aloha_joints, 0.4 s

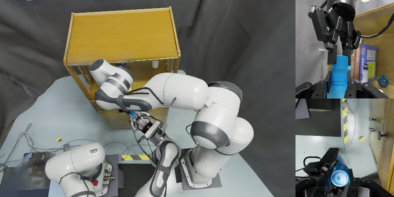R joints 57 1 -1 -117 0 101 -31, 267 78 180, -15 -24 -96, 99 -9 -13, 34. L joints 16 -82 -112 -139 8 104 -121, 256 62 147, 70 68 23, 68 -73 8, 31. Camera -138 -15 1081, 46 -2 -89, -8 -100 -2
[0.279, -1.439, -1.956, -2.425, 0.136, 1.817, -2.104, 0.35, 0.990, 0.021, -0.023, -2.040, -0.009, 1.755, -0.543, 0.39]

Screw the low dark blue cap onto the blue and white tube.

[0.278, -1.438, -1.956, -2.427, 0.135, 1.816, -2.104, 0.00, 0.986, 0.019, -0.021, -2.043, -0.006, 1.764, -0.341, 0.00]
